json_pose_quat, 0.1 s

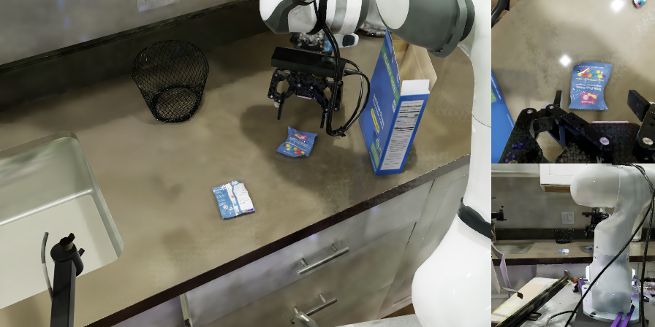R 535 104 62, -29 14 -95, 45 89 -1, 88. Camera -243 352 824, 66 -11 -74, -16 -99 0
{"arm": {"position": [0.535, 0.104, 0.062], "rotation": [0.157, -0.230, -0.960, -0.034], "gripper": 0.088}}

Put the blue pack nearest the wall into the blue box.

{"arm": {"position": [0.534, 0.106, 0.037], "rotation": [0.151, -0.247, -0.956, -0.037]}}
